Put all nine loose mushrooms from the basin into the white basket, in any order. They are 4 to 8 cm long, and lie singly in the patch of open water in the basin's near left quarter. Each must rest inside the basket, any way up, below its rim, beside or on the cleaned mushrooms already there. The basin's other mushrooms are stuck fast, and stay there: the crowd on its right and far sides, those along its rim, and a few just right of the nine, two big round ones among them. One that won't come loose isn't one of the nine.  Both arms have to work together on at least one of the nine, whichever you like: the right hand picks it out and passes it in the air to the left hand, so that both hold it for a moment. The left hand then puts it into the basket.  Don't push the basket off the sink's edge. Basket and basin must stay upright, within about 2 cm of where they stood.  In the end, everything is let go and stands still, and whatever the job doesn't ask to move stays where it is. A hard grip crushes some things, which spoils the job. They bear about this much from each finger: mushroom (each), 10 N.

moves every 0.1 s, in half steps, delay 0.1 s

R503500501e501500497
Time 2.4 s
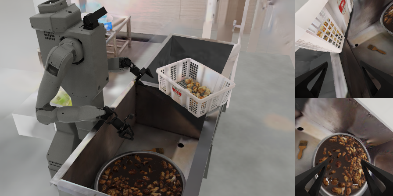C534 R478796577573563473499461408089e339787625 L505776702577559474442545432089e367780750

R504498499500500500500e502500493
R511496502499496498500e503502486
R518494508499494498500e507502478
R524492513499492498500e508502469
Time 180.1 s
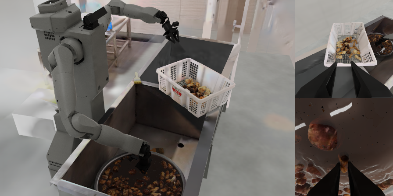C534 R494859563500600500549500587018e406745540 L554712735548561437420501440039e438682829

R510432505
R526408512502502493500
R534396522505502490500
R537392531506504487500
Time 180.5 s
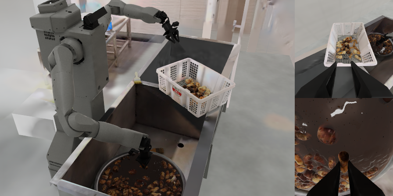C534 R496844567502600502549498587018e404740537 L554712735548561437420501440039e438682829

R538392535508504486500
R534408534507502489500
R529422528505502490500
R516458513504502492500
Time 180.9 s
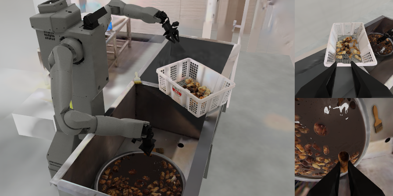C534 R503826574510599506550490586018e403735533 L554712735548561437420501440039e438682829

R505484502
R498500494
R497502497
hold
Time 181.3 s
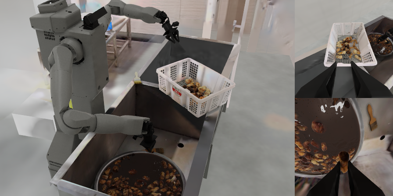C534 R504823575511599507550488586018e403734533 L554712735548561437420501440039e438682829

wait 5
R510476511501500497500
R520454525504500494500
R532426540507500489500
R549404546507502485500
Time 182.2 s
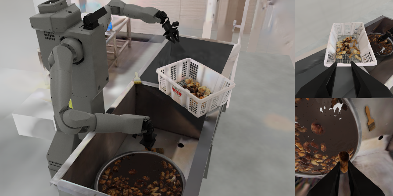C534 R506818579514599509551485585018e403732532 L554712735548561437420501440039e438682829

R555396550509502484500
R552398555509500484500
R550402560507500485500
R552402566509500484500
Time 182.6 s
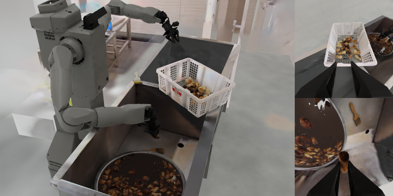C534 R515798587524596514551475582018e407729532 L554712735548561437420501440039e438682829

R556400571511500483500
R557402568509500484500
R557404568510500486500
R557404573510500486500
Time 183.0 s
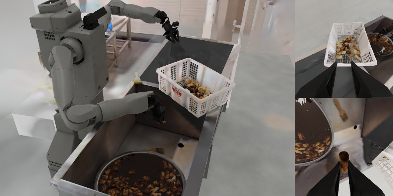C534 R526780600534592520549465580018e414727534 L554712735548561437420501440039e438682829

R557404575509500484500
R558406577509498484500
R559410579509498484500
R561410578511500483500
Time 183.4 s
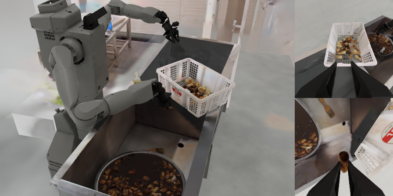C534 R536763614543587525545455577018e424725538 L554712735548561437420501440039e438682829

R561412578510500486500
R561414578508500486500
R562414582506500487500
R563416584505500490500
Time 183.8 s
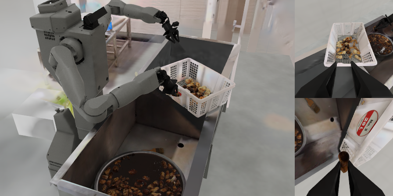C534 R548747628551581529542447574018e437723545 L554712735548561437420501440039e438682829

R555430574502502493500
R545442564500502494500
R540452558497500497500
R541456553497500497500
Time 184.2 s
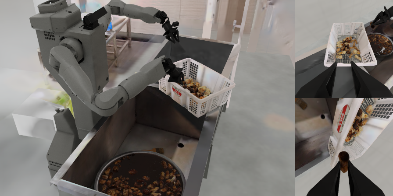C534 R557736639554579528542446573018e449720555 L554712735548561437420501440039e438682829

R544456556497502497500
R544460561
R544466563497500499500
R544470563496500501500
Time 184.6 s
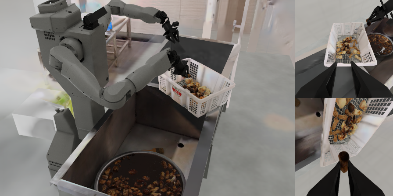C534 R566729649555579526543447573018e459716565 L554712735548561437420501440039e438682829

R544478563
R546480566496500501500
R544494567495500504500
R544504567495500504500
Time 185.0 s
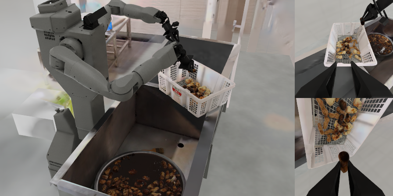C534 R575727660553581523545450574018e468712577 L554712735548561437420501440039e438682829

R541516564497500503500
R537528561498500505500
R534540551496500506500
R531548548495500504500
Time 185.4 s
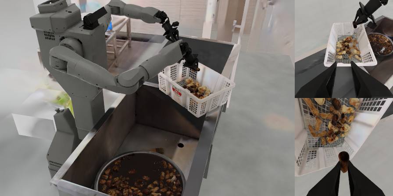C534 R583733669550584520549454574018e474711590 L554712735548561437420501440039e438682829

R525554544497498503500
R521556539498498505500e513502548
R517566530498500505500e510506543
R516564526498502505500
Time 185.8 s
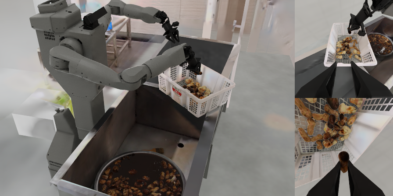C534 R588746675548586517550458576018e476712600 L554712735548561437420501440039e438682829

R514560527498500505500
R510564526496500506500
R506570523496500506500
R506570521
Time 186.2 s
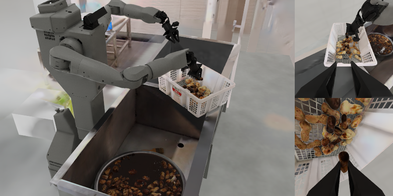C534 R590758679545588515553461575018e477715608 L554712735548561437420501440039e438682829

R503542514
R502536510
R503536509498500501500
R504538511
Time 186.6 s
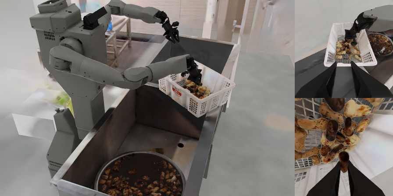C534 R592767679544589514554462575018e477719612 L554712735548561437420501440039e438682829

R499526515
R496524512e502498512
R500520506e503496509
R505514502
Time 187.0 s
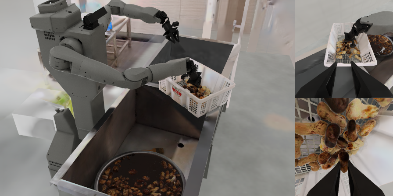C534 R591775681543589513553463576018e476720614 L554712735548561437420501440039e438682829

R507506506
R502510510
R500510511
R499514509499498503500
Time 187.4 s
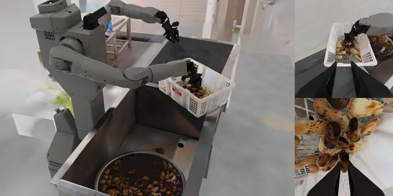C534 R592775681544589514554462575018e476720616 L554712735548561437420501440039e438682829

R498512507
R499504509
R498500507
R498498507
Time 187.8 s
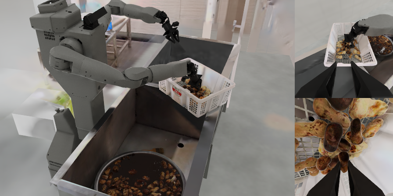C534 R592777681543589513554463576018e476720617 L554712735548561437420501440039e438682829

R500500506
R500500506
R500498504
hold
hold
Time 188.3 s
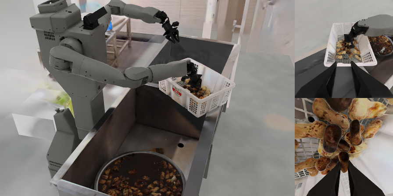C534 R592777681543590513554463576018e476720617 L554712735548561437420501440039e438682829

hold
R500500500500500500520
R500500500500500500520
R500500500500500500512
hold
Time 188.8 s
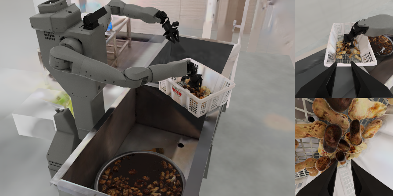C534 R592777681543589513554463576036e476720617 L554712735548561437420501440039e438682829

hold
hold
R499486498
R499472498
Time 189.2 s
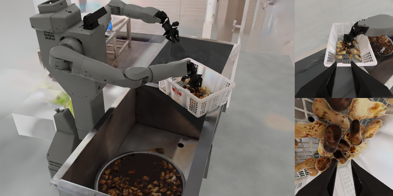C534 R592777682543589514553463576036e477720617 L554712735548561437420501440039e438682829

R499448496501500497500
R500426489
R499402479505502496500
R495388476506500493500
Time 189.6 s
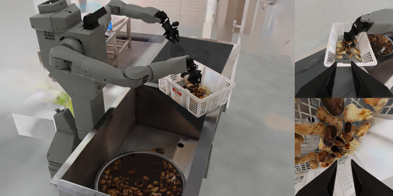C534 R590765682544589515552462576036e477716611 L554712735548561437420501440039e438682829

R488382468505500492500
R486382461505500492500
R478388453507500491500
R470392443507500491500e484456410
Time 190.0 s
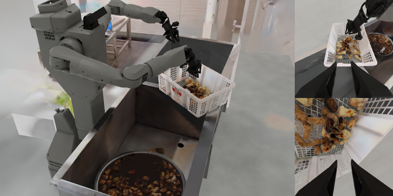C534 R587742677549585520548455575036e476709598 L554712735548561437420501440039e438682829

R464416432505502492500e476466406
R464432424502502493500
R461460429502502495500
R461478433503500497500
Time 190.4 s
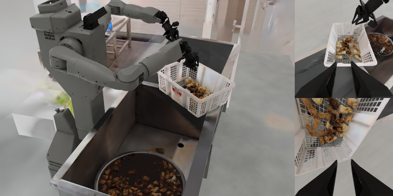C534 R580726665554581522545450574036e471705582 L554712735548561437420501440039e438682829

R459494436505500496500
R459502434505500496500
R459514430
R460518432504502499500
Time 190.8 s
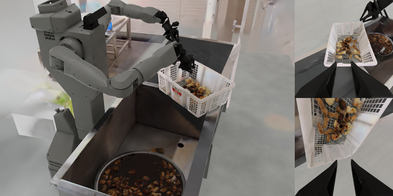C534 R571727653555580524544448573036e464707568 L554712735548561437420501440039e438682829

R461522435506500500500
R460526438
R462532437503500503500
R461534440505500502500
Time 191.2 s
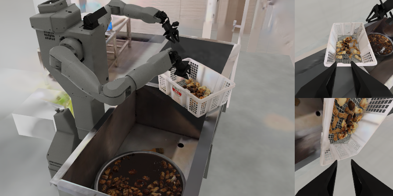C534 R563732642555579527543446572036e454710557 L554712735548561437420501440039e438682829

R462536442
R462540442503500503500
R462542444502498506500
R463542445502500506500
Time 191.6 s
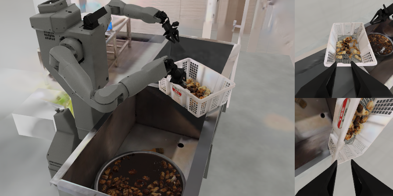C534 R556739632553580529543445572036e445714548 L554712735548561437420501440039e438682829

R465542445500500506500
R464546447498500507500
R464548449496500508500
R462548450495500510500
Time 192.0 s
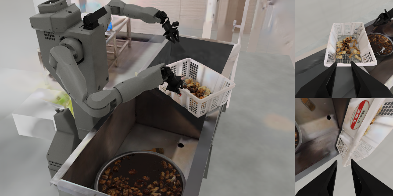C534 R550747622550582529545447572036e436716542 L554712735548561437420501440039e438682829

R464548449495500510500
R467546450495502510500
R465550451495502510500
R463550452495500510500
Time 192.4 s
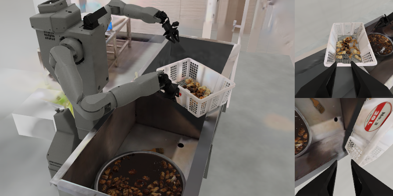C534 R544756613545585526548452574036e430717538 L554712735548561437420501440039e438682829

R463552452495500510500
R467550450495502508500
R468550452495500508500
R466552453493500511500
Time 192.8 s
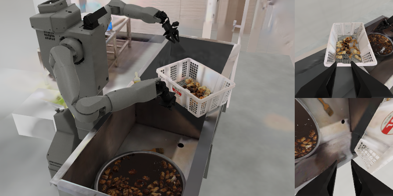C534 R537766604539589523550458576036e423718535 L554712735548561437420501440039e438682829

R465552451493500511500
R468550452495500508500
R469552450495502508500
R468556448493502511500
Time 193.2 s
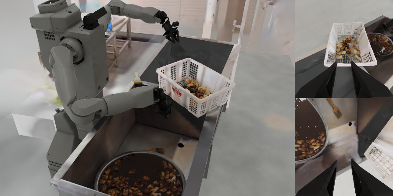C534 R530776596533592520552465578036e418719532 L554712735548561437420501440039e438682829

R468556452493502511500
R468552454495502508500
R468552454495500508500
R467556450495500510500
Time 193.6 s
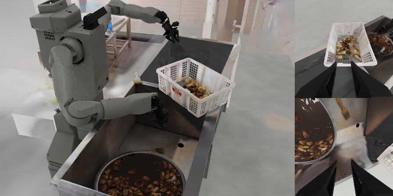C534 R524786588527595516554471579036e413721531 L554712735548561437420501440039e438682829

R469556452495502510500
R470556453495502508500
R469556456495500508500
R467556457495500510500
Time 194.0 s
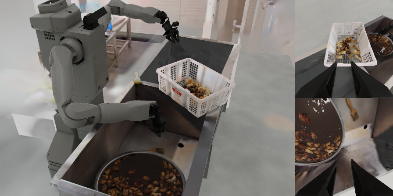C534 R519797579521597513555478581036e410722530 L554712735548561437420501440039e438682829

R469556456493502511500
R471556455493502509500
R471556457495500508500
R470558458495500510500
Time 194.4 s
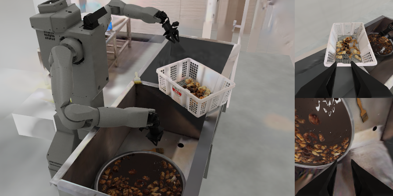C534 R513808572515598509556484581036e408724530 L554712735548561437420501440039e438682829

R469558456495502510500
R470558460495502510500
R471558462495500510500
R471560462495500508500
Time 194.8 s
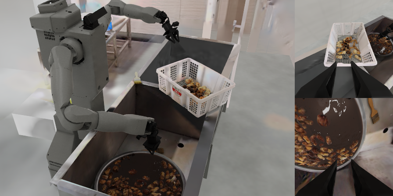C534 R508819563508600505557491582036e406727530 L554712735548561437420501440039e438682829

R472560464495500508500
R474562469495500510500
R477562472496500508500
R480562473498500505500e497532514
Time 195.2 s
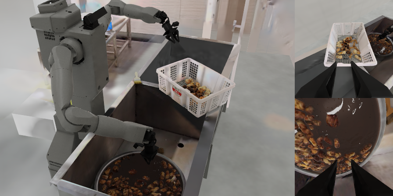C534 R503831555503600501557497582036e405730532 L554712735548561437420501440039e438682829

R485538482e493526511
R483538487500500504500
R487538488
R493536486
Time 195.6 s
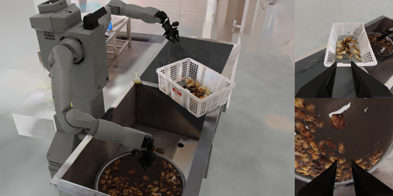C534 R500839552501600501557499582036e405734533 L554712735548561437420501440039e438682829

R492526490
R492524496
R495524498
R497522499
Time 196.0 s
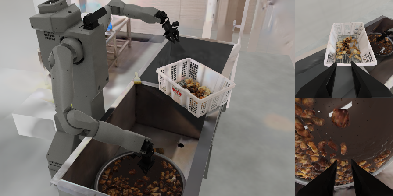C534 R499844550501600501557499582036e405735534 L554712735548561437420501440039e438682829

R496518500
R496516500
R497516497499500503500
R497518497
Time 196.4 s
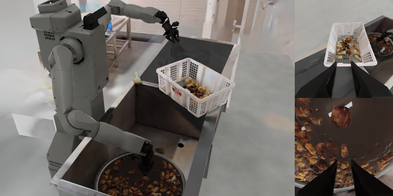C534 R498847549500600500557500582036e406737535 L554712735548561437420501440039e438682829

R498514501
R499508503
R499504503
hold
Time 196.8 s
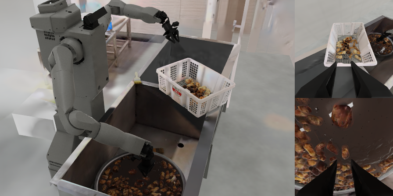C534 R498848549500600500557500582036e406738536 L554712735548561437420501440039e438682829

hold
R500510504
R500518506
R499530509
R496536508
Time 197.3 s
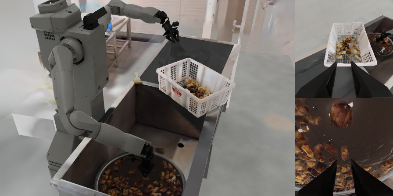C534 R498851550500600500557500582036e407739537 L554712735548561437420501440039e438682829

R498532507
R498526505
R501520502
R502518499e498518511
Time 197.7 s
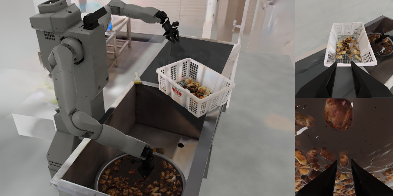C534 R498856551499600500557500582036e408742539 L554712735548561437420501440039e438682829

R500518500e497518510
R495520504
R494520502
R494516500
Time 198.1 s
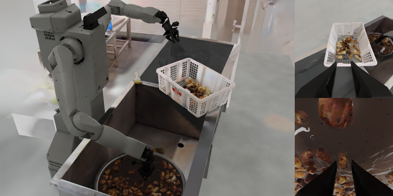C534 R499859551500600500557500582036e409744541 L554712735548561437420501440039e438682829

R496510500
R497504499
hold
hold
